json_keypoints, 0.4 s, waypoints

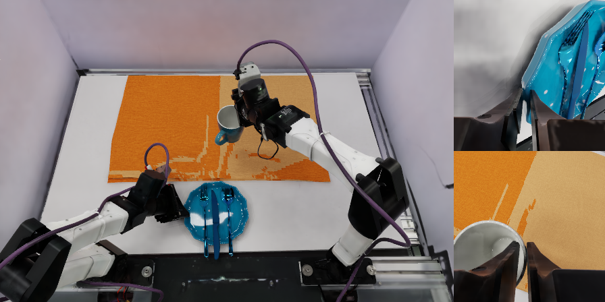R 404 -45 221, 78 28 -56, 34 -94 1, 8. L 171 127 24, 38 -49 -78, 5 -83 55, 8. Camera -168 11 964, 51 -1 -86, -1 -100 1
{"right": {"points": [309.8, -78.2, 287.8, 399.2, -31.9, 221.0, 408.6, -58.2, 221.2]}, "left": {"points": [124.9, 186.0, 117.8, 171.7, 115.3, 31.8, 170.3, 138.4, 16.5]}}

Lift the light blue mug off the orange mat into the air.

{"right": {"points": [309.8, -78.2, 287.8, 400.5, -35.6, 221.1, 407.3, -54.4, 221.2]}, "left": {"points": [124.2, 187.0, 116.5, 171.6, 107.0, 36.2, 168.7, 151.0, 7.8]}}
